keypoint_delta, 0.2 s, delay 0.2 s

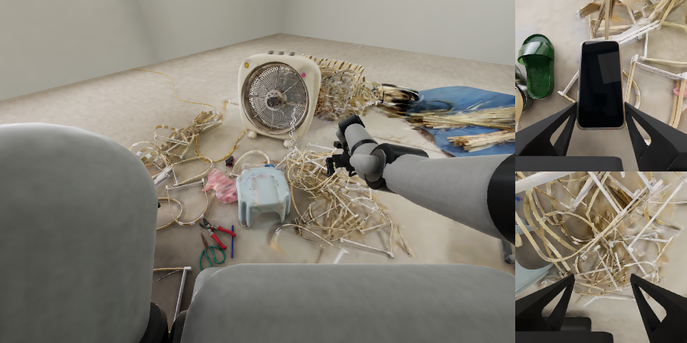R 345 559 526, 0 100 8, 100 0 3, 89. L -450 609 395, -38 79 48, 78 0 62, 74. Base. Camera 745, 0 72 70, 100 0 0

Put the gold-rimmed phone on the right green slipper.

R500500500500500500500499501 L500502495462500472528499519 B500500500
